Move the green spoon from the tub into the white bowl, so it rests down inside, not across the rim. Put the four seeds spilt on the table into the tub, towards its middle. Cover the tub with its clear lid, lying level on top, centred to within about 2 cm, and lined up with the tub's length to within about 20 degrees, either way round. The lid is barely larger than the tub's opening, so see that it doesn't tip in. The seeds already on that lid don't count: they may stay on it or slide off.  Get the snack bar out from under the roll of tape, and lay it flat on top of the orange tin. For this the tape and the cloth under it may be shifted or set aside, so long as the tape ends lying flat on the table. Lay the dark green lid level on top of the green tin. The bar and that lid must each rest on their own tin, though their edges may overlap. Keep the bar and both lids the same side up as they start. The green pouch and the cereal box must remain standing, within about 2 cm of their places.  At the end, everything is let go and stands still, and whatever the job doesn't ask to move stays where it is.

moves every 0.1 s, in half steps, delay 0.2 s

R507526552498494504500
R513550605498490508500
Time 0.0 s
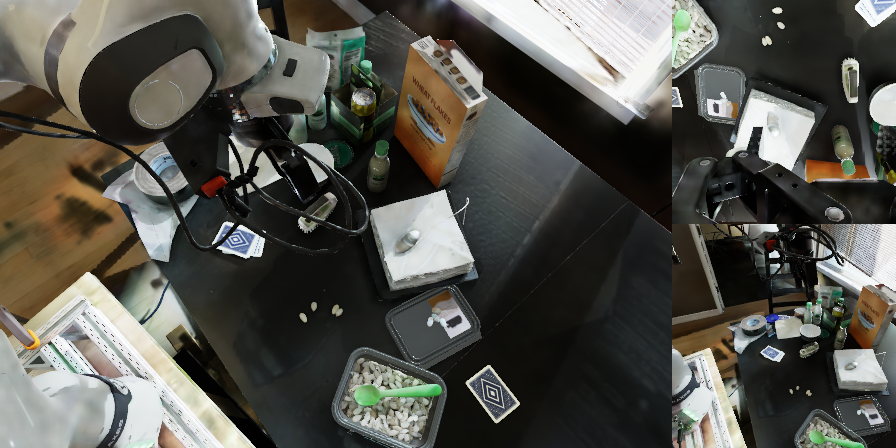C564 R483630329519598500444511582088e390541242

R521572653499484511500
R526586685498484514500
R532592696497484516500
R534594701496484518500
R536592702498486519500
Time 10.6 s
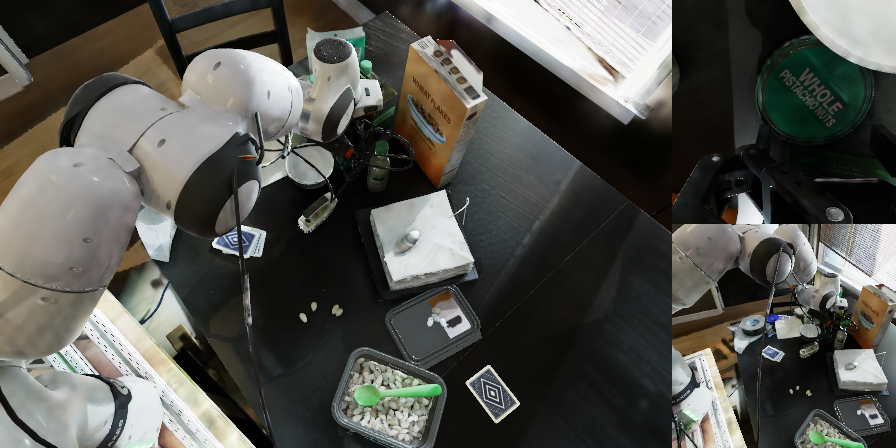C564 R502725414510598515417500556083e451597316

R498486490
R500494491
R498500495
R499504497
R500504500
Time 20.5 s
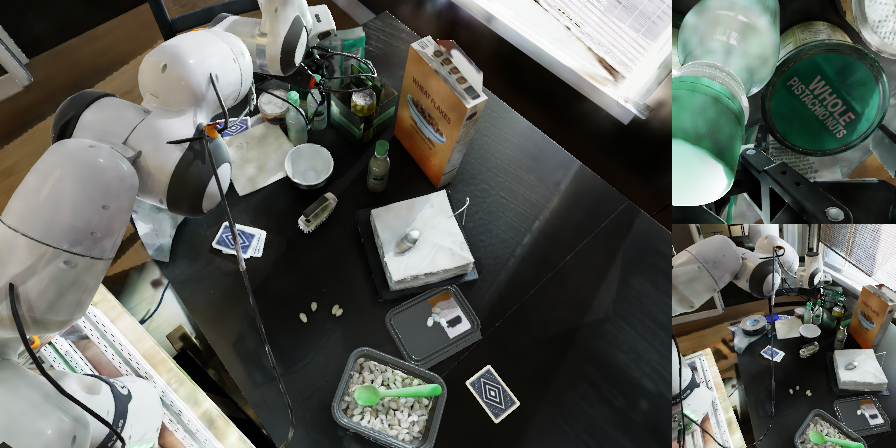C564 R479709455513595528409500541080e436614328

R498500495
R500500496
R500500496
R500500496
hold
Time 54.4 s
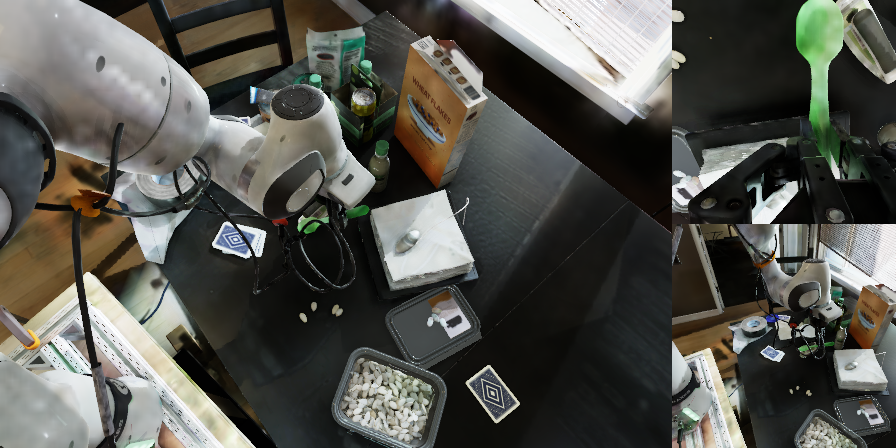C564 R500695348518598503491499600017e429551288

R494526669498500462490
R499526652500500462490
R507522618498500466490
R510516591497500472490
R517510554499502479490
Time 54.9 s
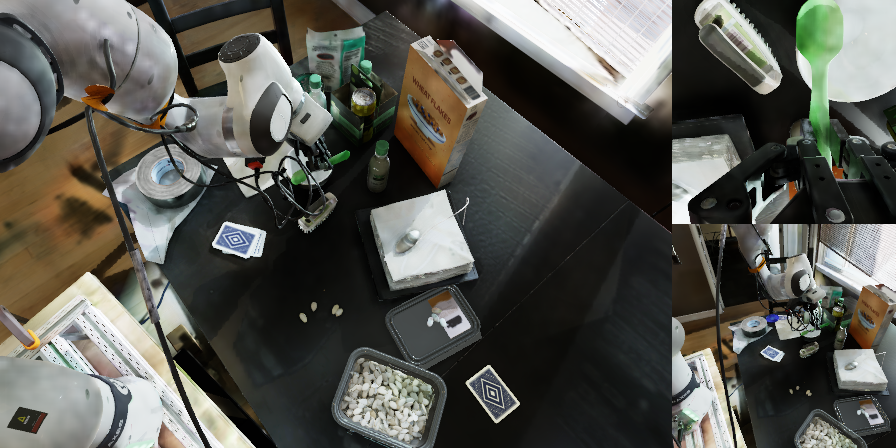C564 R492697383538593505490499600017e418562308

R520502529498502486490
R519496511496502489490
R515494505497500492490
R510492502496500494490
R505494503496500494490
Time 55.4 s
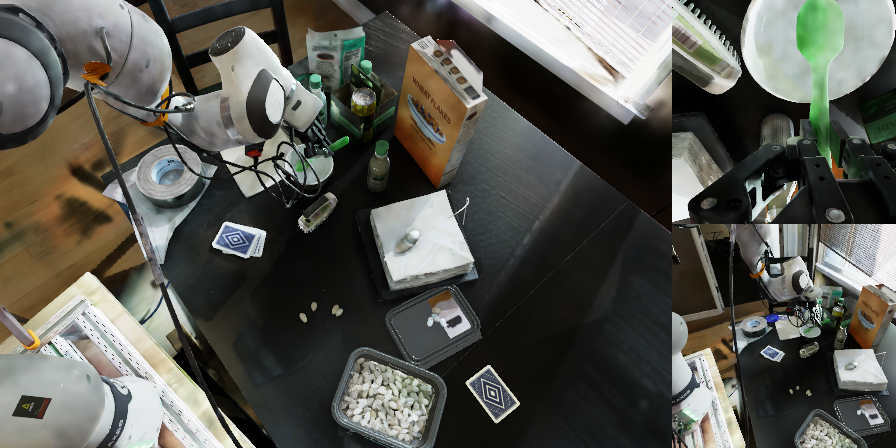C564 R493700391545589505491499600017e414568315

R504496502498500495490
hold
hold
hold
hold
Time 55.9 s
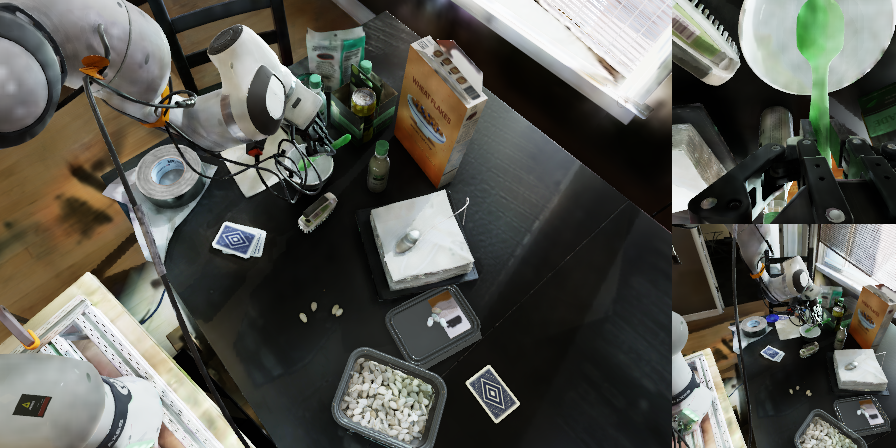C564 R494699392547588505490500600017e413569315

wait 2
R498512499
R496526498
R496536498
R495542502
R496538505
R495532506
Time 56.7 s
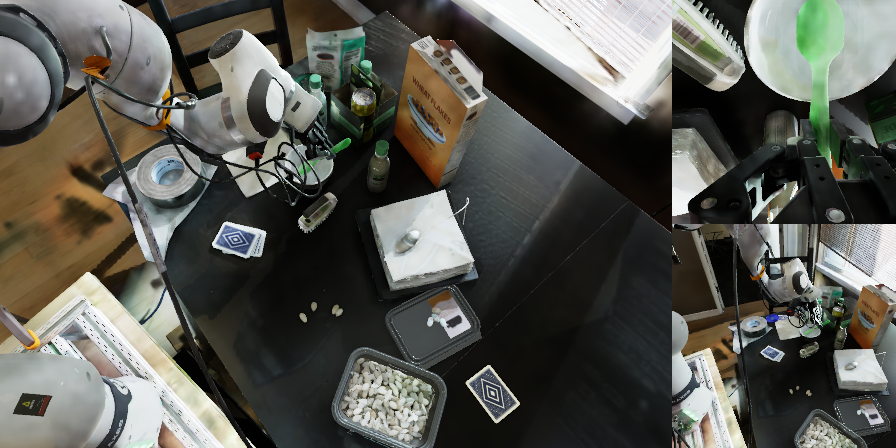C564 R494701391547588503491501600017e413570316

R494522508
R496512509
R496506509504500502514
R496502509504500502509
R496502509504500502517
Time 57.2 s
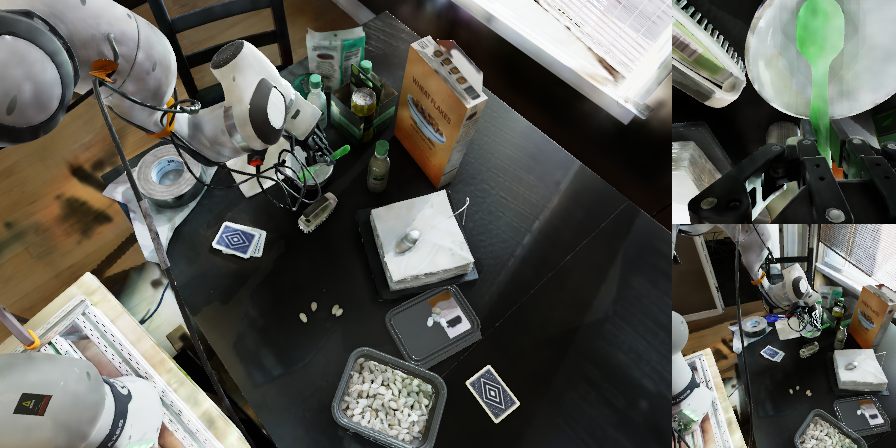C564 R493706390548588502491502600017e413573319

R495504506504500502508
R496504505504498502507
R496504505
R497504501
hold
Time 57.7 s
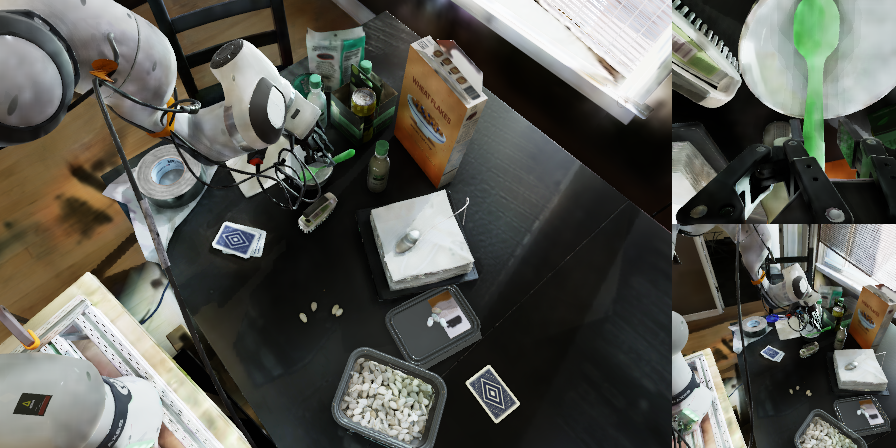C564 R493706391548588503491501600034e413573319

hold
hold
R500500496
R500500496
hold
hold
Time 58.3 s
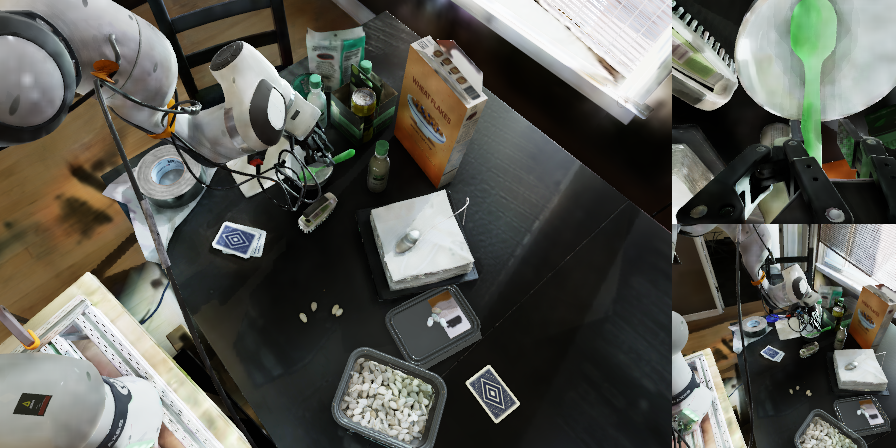C564 R493707392548588504490500600034e413574319

R496498498
R496496500
R497496501
R498496499
R498496499
R498496499
R498496499
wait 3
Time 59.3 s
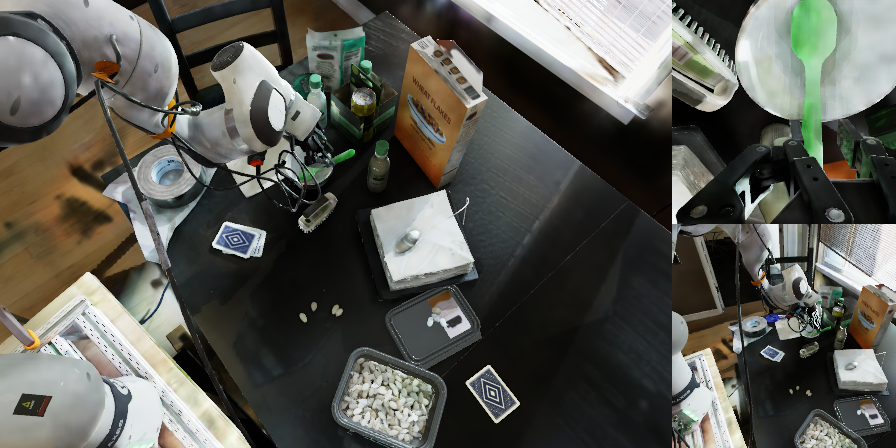C564 R493707392547588505490500600034e413573319

hold
hold
hold
hold
R487476499
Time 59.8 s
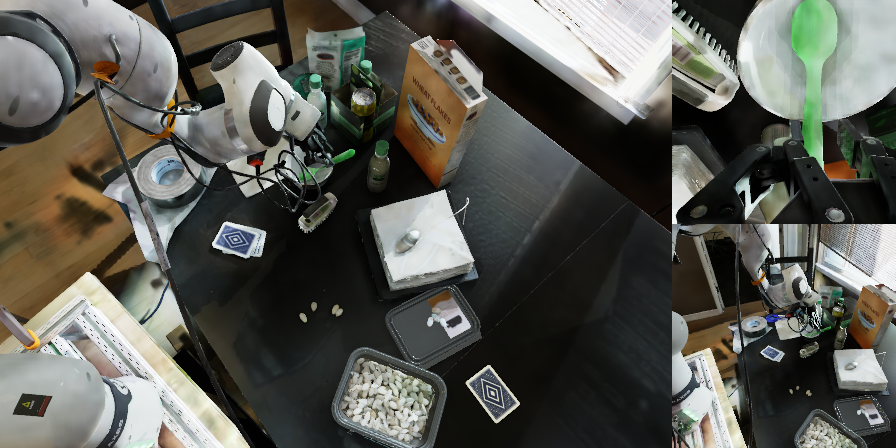C564 R493706391547588505490500600034e413572318

R473450496
R468446474498490504492
R469450448497478507492
R480474416495464511495
R488494397493452514500
R493508387494446517500
R495514387494444517500
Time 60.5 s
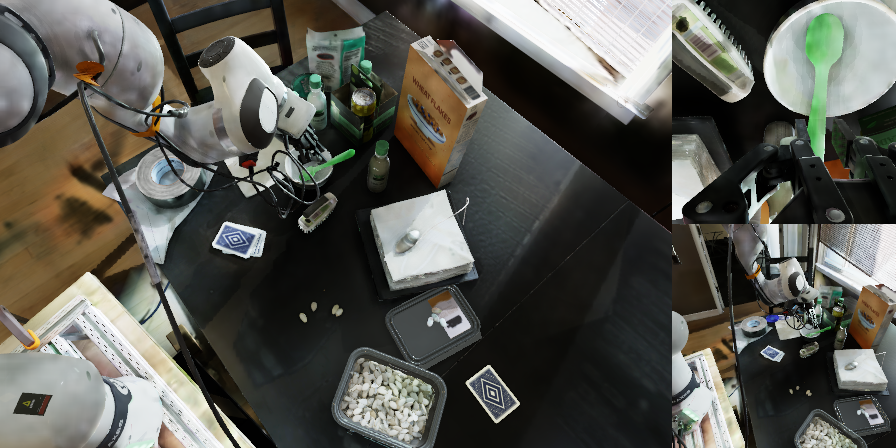C564 R488700386543590508479501598026e414565312

R494514391494444517500
R492514395495442515500
R491516396493442514500
R494518395493442514500
R494520395491444514500
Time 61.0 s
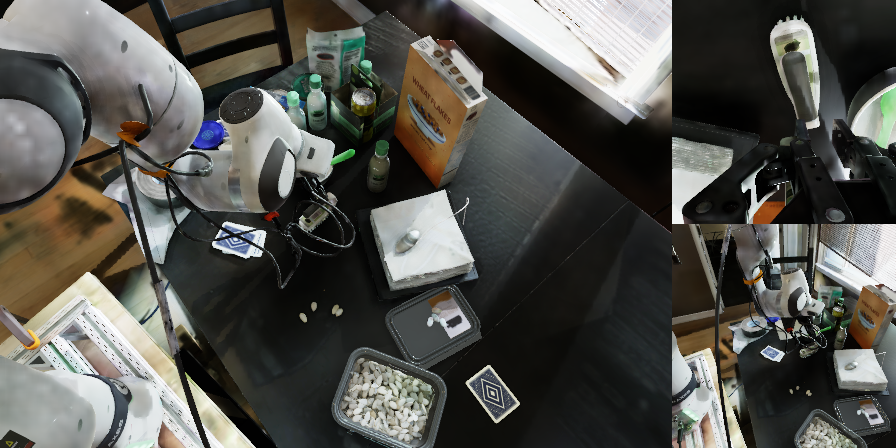C564 R488704368529595515451502587026e427558300

R496522396490444511500
R497524397489444510500
R496528396487444509500
R496530396484444510500
R496530395483444508500
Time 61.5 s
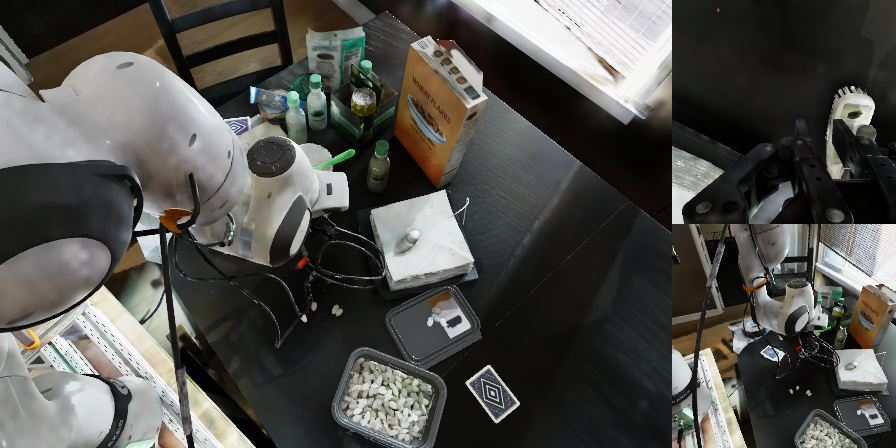C564 R487709346513598516421500561026e443555283

R497532397483446508500
R499534398483446508500
R498534400482446505500
R501536403482446505500
R501534419485454504500
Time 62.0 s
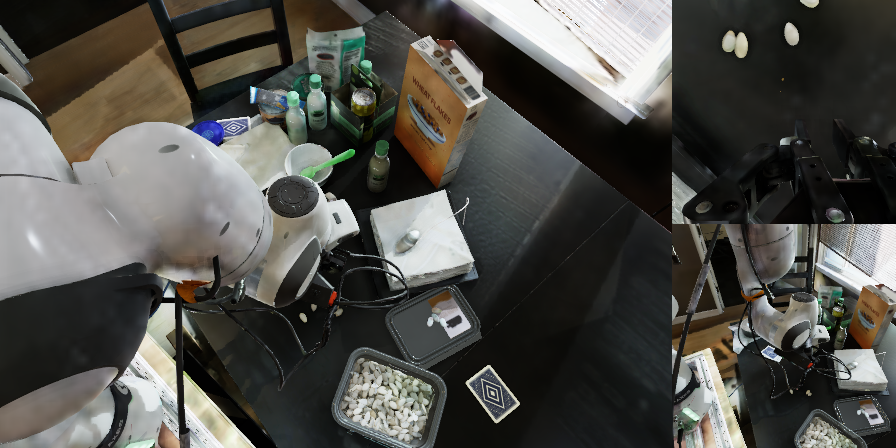C564 R486714326503600508404501529026e449555272

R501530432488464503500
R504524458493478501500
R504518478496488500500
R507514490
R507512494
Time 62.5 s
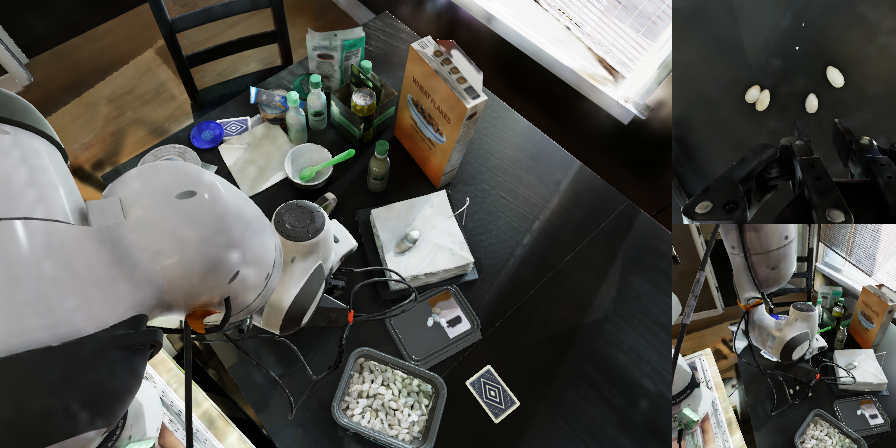C564 R485717313500600501400500504026e451555267

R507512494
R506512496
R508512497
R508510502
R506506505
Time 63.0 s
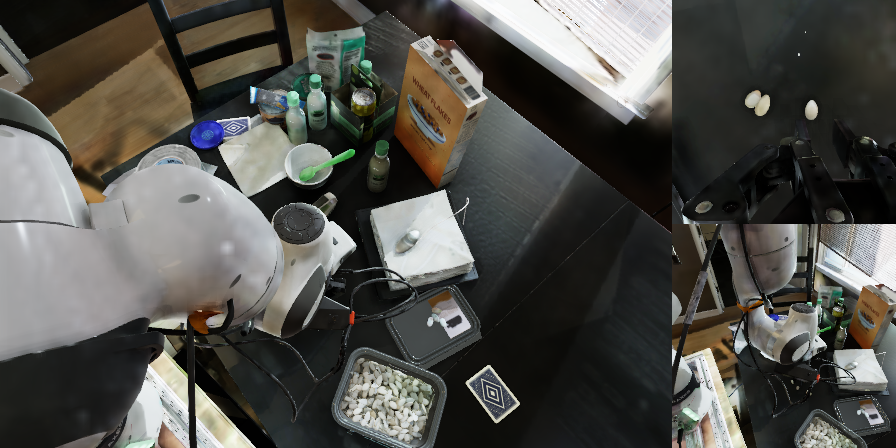C564 R485718311500600500400500501026e452556267

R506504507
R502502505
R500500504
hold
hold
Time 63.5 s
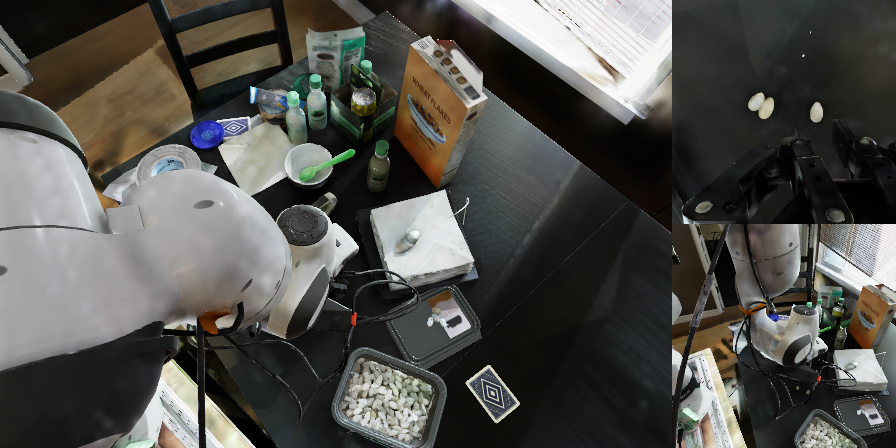C564 R486719312500600500400500502026e453557267

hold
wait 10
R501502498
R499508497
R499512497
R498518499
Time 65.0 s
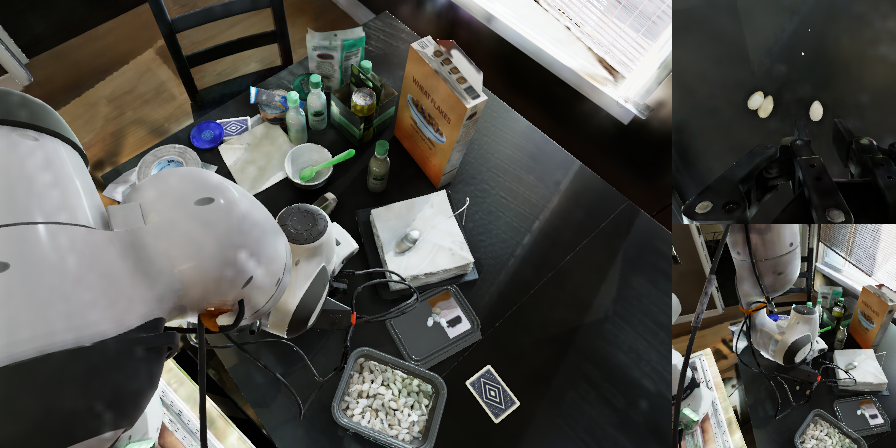C564 R486719312500600500400500503026e453557268

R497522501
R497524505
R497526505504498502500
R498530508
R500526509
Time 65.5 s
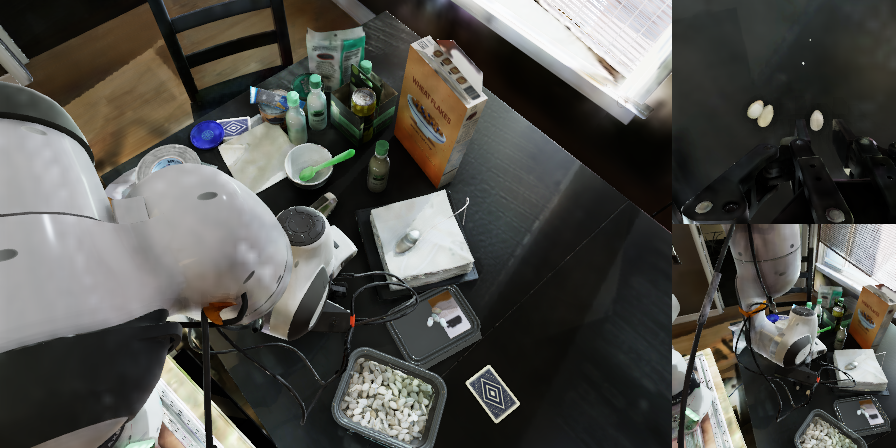C564 R485721310501600498400501502026e454557269

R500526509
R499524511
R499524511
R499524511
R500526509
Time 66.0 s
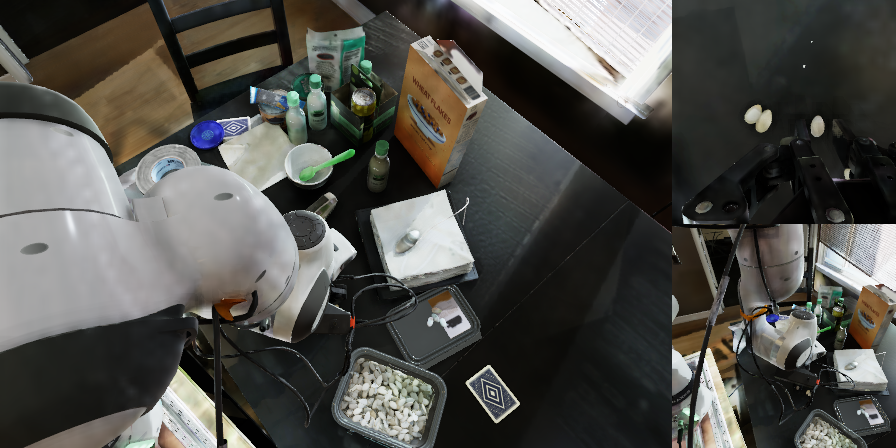C564 R485723310501600498400501501026e455559271

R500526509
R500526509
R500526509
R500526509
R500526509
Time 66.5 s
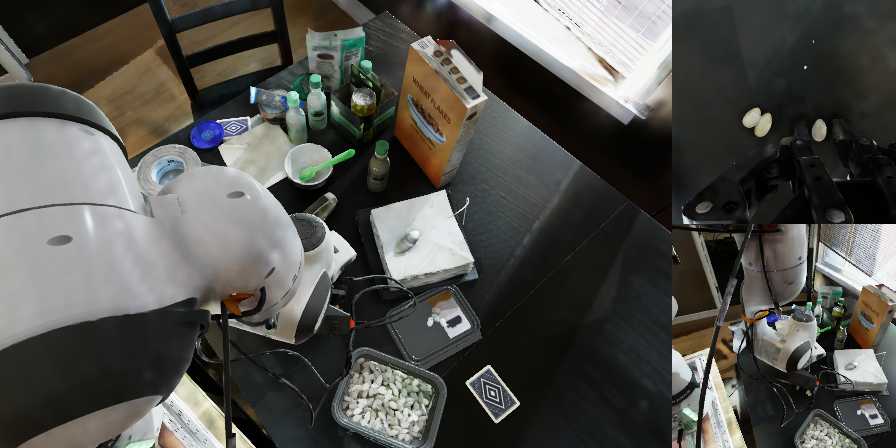C564 R485725310501600498400501501026e456561272

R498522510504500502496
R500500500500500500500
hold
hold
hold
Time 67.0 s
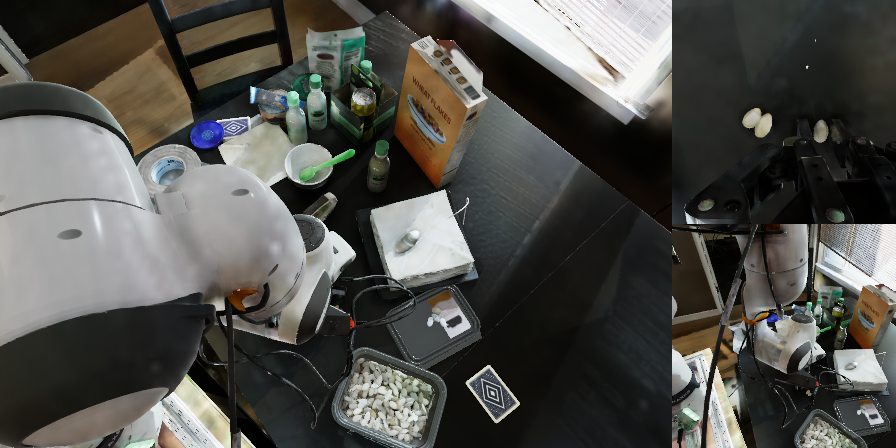C564 R485726310501600498400501501022e457561273

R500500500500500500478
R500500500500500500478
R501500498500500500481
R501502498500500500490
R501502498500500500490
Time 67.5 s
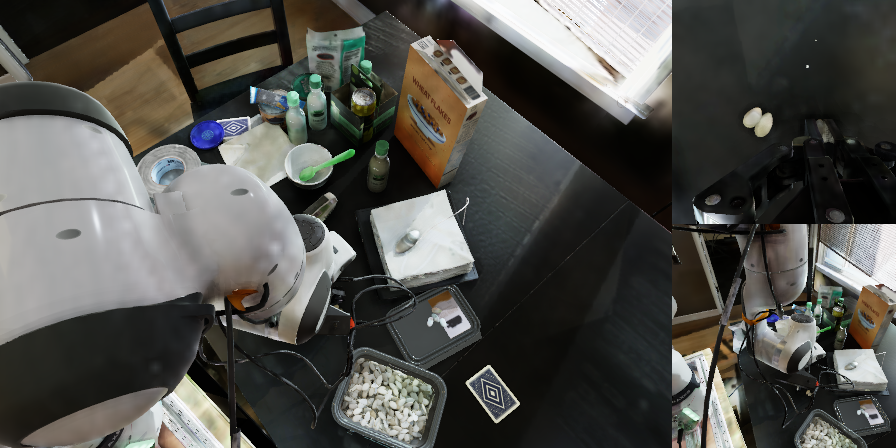C564 R485726310501600498400501501010e456561273

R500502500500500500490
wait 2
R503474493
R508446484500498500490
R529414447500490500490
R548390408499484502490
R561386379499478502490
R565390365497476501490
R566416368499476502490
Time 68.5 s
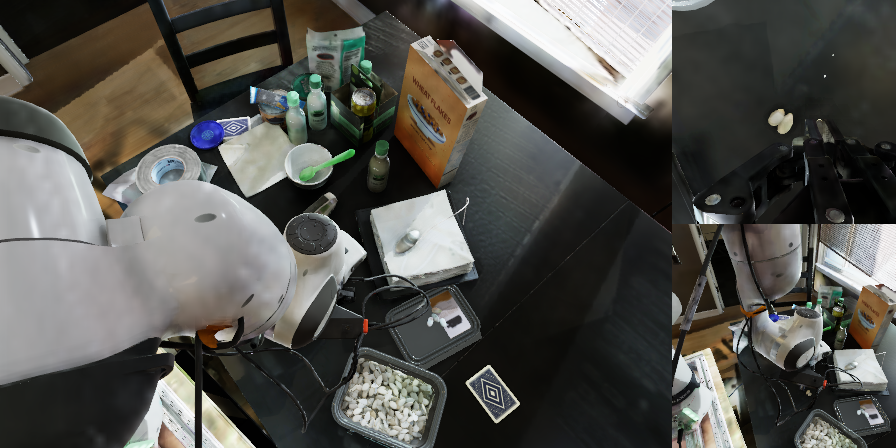C564 R492717305501600499400501496010e452556265

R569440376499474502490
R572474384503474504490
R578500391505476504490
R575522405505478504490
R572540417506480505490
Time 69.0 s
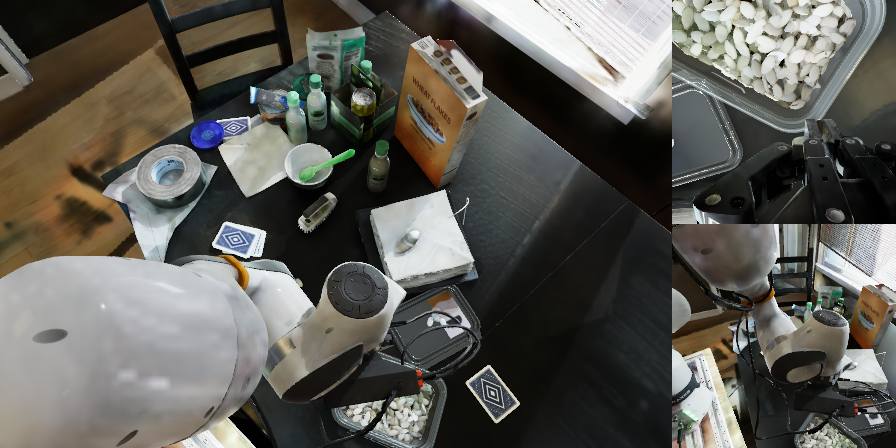C564 R507704280502600498402502482010e443549251

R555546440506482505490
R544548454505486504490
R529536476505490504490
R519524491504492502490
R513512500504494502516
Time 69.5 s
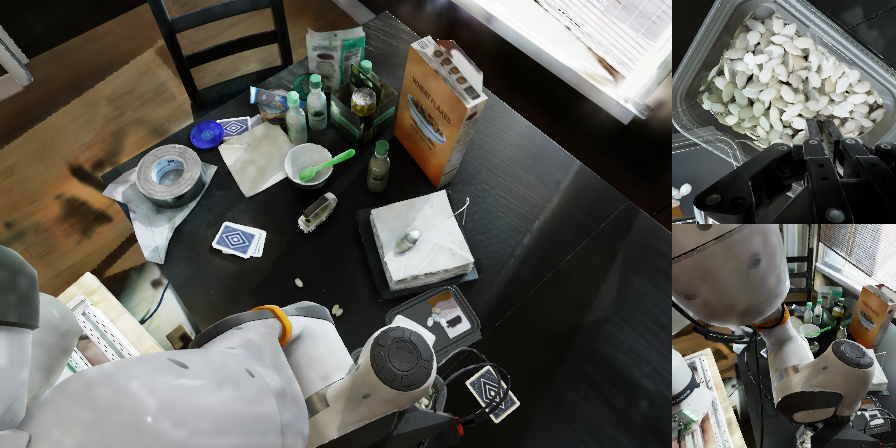C564 R516708266501600499404501474010e449552244

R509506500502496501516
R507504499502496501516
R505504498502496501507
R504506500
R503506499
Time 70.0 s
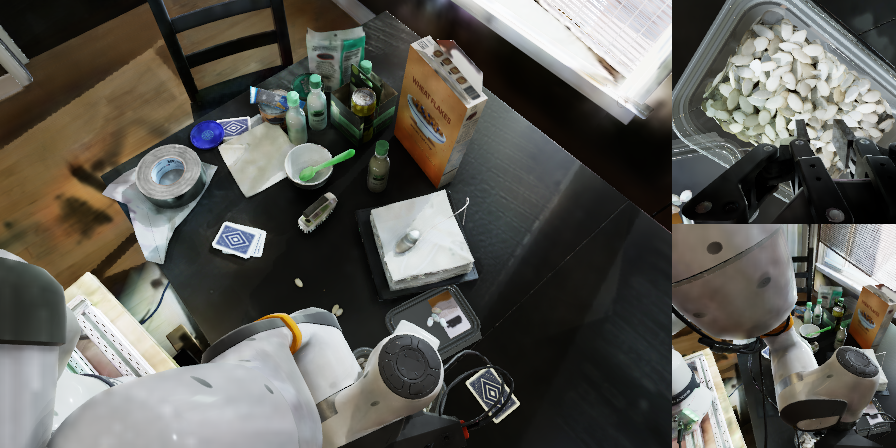C564 R518710265501600499404501472026e451555242

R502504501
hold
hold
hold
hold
